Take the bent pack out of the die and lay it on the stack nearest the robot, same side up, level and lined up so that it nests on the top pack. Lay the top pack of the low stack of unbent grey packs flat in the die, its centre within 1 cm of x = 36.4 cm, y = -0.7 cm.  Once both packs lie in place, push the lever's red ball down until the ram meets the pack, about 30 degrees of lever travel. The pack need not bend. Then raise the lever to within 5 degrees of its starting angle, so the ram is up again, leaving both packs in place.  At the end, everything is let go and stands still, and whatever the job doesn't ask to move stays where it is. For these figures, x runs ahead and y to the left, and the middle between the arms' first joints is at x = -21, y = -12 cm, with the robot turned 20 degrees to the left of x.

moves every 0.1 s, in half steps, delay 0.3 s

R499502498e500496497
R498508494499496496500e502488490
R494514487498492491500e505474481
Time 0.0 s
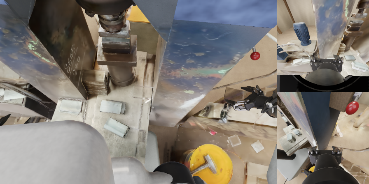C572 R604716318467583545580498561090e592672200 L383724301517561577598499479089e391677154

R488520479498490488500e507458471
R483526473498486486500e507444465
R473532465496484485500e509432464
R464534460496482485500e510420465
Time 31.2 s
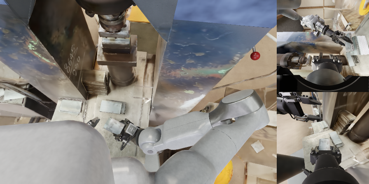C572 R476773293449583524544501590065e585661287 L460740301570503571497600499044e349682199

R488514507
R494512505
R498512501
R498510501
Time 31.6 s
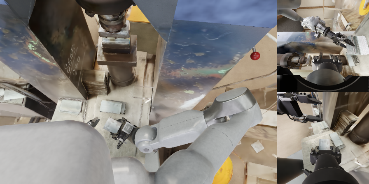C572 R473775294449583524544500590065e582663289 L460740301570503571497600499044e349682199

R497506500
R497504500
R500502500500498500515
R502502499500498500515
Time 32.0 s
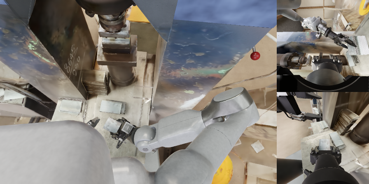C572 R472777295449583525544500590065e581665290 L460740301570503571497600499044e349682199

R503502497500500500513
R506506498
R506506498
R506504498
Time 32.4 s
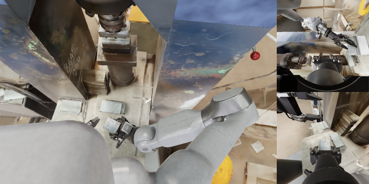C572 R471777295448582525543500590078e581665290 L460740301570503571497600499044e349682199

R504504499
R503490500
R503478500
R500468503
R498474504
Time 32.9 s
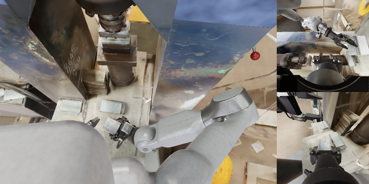C572 R472777294449582524543500590079e581664290 L460740301570503571497600499044e349682199

R497474505
R498470504
R498466504
R500470506
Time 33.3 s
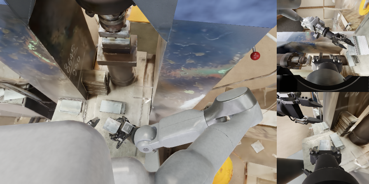C572 R472773294449583524543500590079e583662289 L460740301570503571497600499044e349682199

R500482506
R498492504
R498496504
R497496503
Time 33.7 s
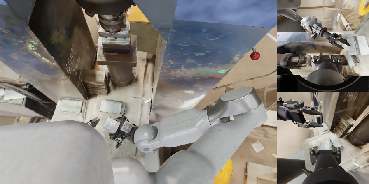C572 R472768294449582524543500590079e584660288 L460740301570503571497600499044e349682199

R497496503
R498498501
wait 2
R497498505500498500500e500498500
R489498515501494502500e502500499
R480500530503488503500e502502496
R479504544503482503500e502504496
R482506554504480502500e503504495
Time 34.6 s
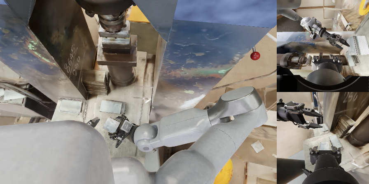C572 R471767295448582523541501591079e585660288 L460740301570503571497600499044e349682199

R492508562504480499500e503506495
R501508564500482497500e502506493
R514508569500484494500e504506492
R524508569499486493500e504506492
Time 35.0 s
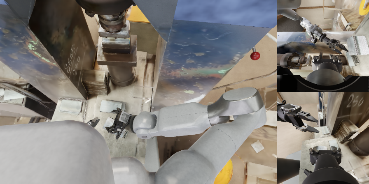C572 R466767303443581517528500596079e585660288 L460740301570503571497600499044e349682199

R530508561498488491500e503504495
R534506553498492491500e503504495
R528504539498496494500e503502495
R521504525e502502496
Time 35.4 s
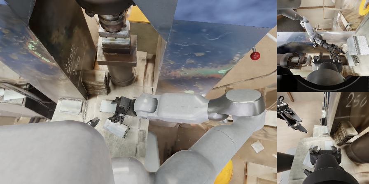C572 R468768315445583508515500599079e585661287 L460740301570503571497600499044e349682199

R512504508e502502499
R507506499
R503504497
R503504497
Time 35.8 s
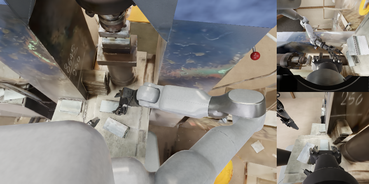C572 R472768323447585506512500599079e586662286 L460740301570503571497600499044e349682199

R503504497
R503504497
R504504499
hold
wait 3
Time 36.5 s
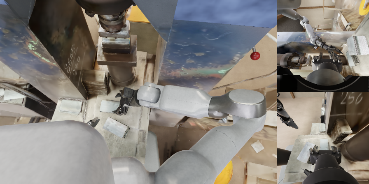C572 R473768322448585506512500599079e586662286 L460740301570503571497600499044e349682199

R497512500
R496524501
R493530498
R493528498
R493526498
R494522500e484504516
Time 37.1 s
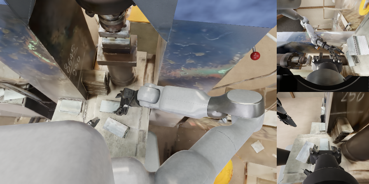C572 R473772323448585506512501599079e585663286 L460740301570503571497600499044e349682199

R492520499e483502517
R490516503
R487514506
R488512505
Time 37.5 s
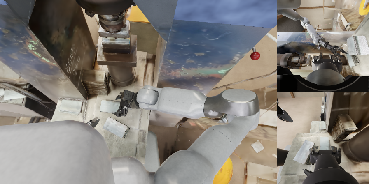C572 R472777322448585506512501599079e583665288 L460740301570503571497600499044e349682199

R490512501
R492512499
R492512499
R492510499
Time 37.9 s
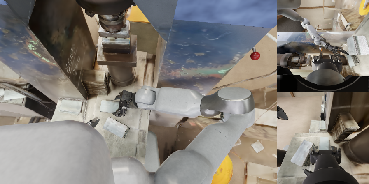C572 R471780323448585506512501599079e580666290 L460740301570503571497600499044e349682199

R493508501
R493508501
R493508501e489500512
R493504501e489498512
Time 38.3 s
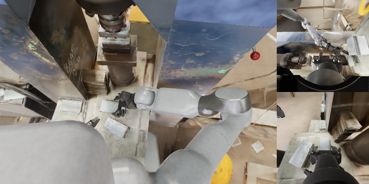C572 R470782323448585506512501599079e579667290 L460740301570503571497600499044e349682199

R493502504
R491504505
R490506503
R491508502
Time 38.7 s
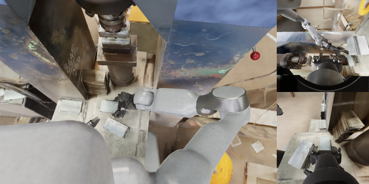C572 R469784322448585506512501599079e578668291 L460740301570503571497600499044e349682199

R493504501
R494504500
R493506501
R493504501
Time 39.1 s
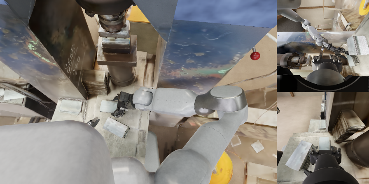C572 R468785323448585506512501599079e576668292 L460740301570503571497600499044e349682199

R494502500
hold
R497500500500500500460
R497498500500500500460
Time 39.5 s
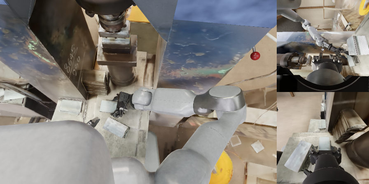C572 R468786323448585506512501599079e576669292 L460740301570503571497600499044e349682199

R497498500500500500460
R497500500500500500460
R497500500500500500460
R497498500500500500460
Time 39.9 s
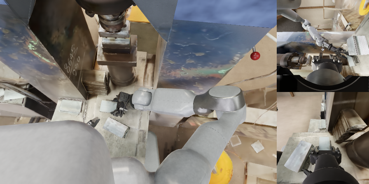C572 R468786323448585506512501599065e576669292 L460740301570503571497600499044e349682199

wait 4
R500496500
R500492500
R498482501
R497472503
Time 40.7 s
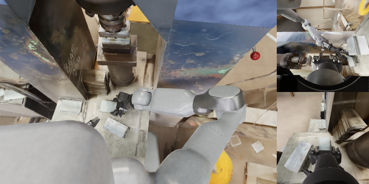C572 R467786323448585506512501599065e576669292 L460740301570503571497600499044e349682199

R498468504501502502490
R500468506
R504466507501506502490
R504464507503508503490
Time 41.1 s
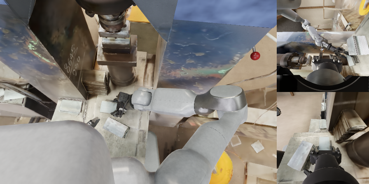C572 R468783321449586505512501599065e577668292 L460740301570503571497600499044e349682199

R502462506503506503490
R504466505501506502490e514476498
R504464507503506503490e513474500
R505464506503506503490
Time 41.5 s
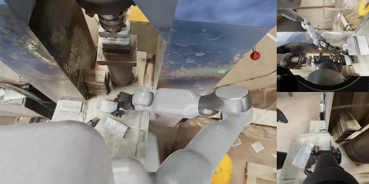C572 R470779321449586507516501599065e580666291 L460740301570503571497600499044e349682199

R505464503503506503490
R507462502501506502490
R507460505501506502490
R501472510504504502490
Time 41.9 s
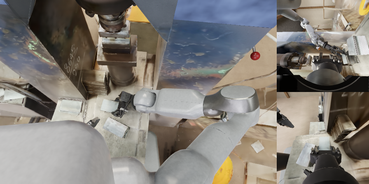C572 R471774320450586509520502598065e582662290 L460740301570503571497600499044e349682199

R499472508504506502490e507478502
R503468503503506503490e510474502
R504462502503504503490
R507462505501506502490
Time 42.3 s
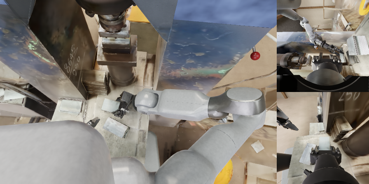C572 R473769319450586511524501597065e585660288 L460740301570503571497600499044e349682199

R507462505501508502490
R502466509503506503490
R504468507503504503490e509476498
R505466506504506502490e510472499
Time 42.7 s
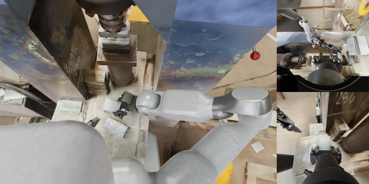C572 R475764318451586513528502596065e588656287 L460740301570503571497600499044e349682199

R505462506504506502490
R504462502503506503490
R507464502501506502490
R502472506
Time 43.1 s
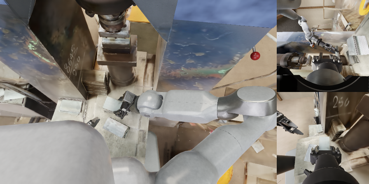C572 R477758317451586515532501595065e590652285 L460740301570503571497600499044e349682199

R501470510504504502490e506476500
R504466507504508502490e507470499
R504462505503506503490
R504466505503504503490
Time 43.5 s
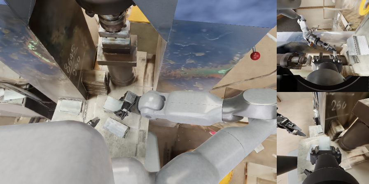C572 R478754316452586516535502594065e592649283 L460740301570503571497600499044e349682199

R505470506504506502490
R504470505504506502490
R500478506e503482500
R496486508e500484506
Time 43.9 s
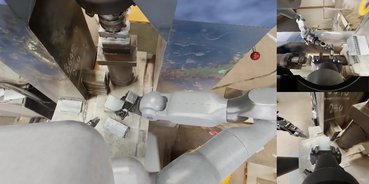C572 R480749316453586519539501592065e594645282 L460740301570503571497600499044e349682199

R496490511
R494490508
R494492508
R492492506
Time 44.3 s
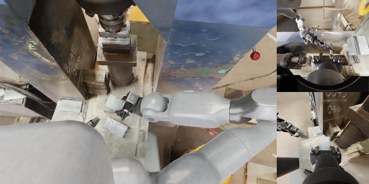C572 R481747315453586520541501591065e594643282 L460740301570503571497600499044e349682199

R495494504
R498494504
R498496504
hold
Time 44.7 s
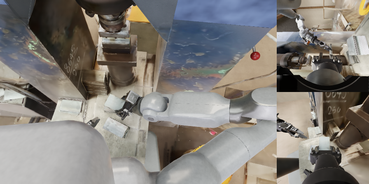C572 R481747316452586520541501591065e594643282 L460740301570503571497600499044e349682199

hold
hold
L514522517498500501500
L529542531
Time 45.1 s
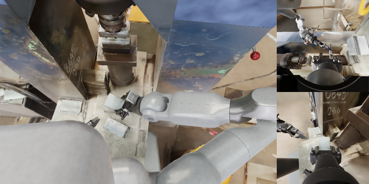C572 R480746316452585521541500591065e594643282 L460740301570503571497600499044e350684200

L525536526
L525534526498502501494
L530530530500502500494
L529524531501502502495
L514518514
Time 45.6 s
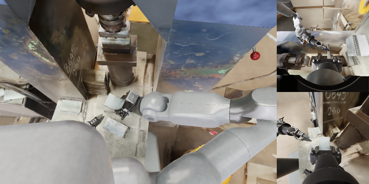C572 R480746316452585521541500591065e594643282 L464745306571503571497600499043e355689201

L512508514500500500492
L517506514500500500492
L518504516500500500495
L514504514
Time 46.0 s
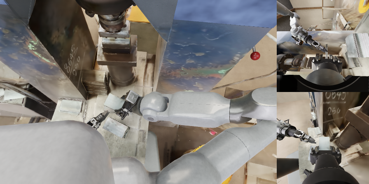C572 R480746316452585521541500591065e594643282 L469749311571503570496600499036e359695205

L513504510
L511504507
L511504507
L509504508
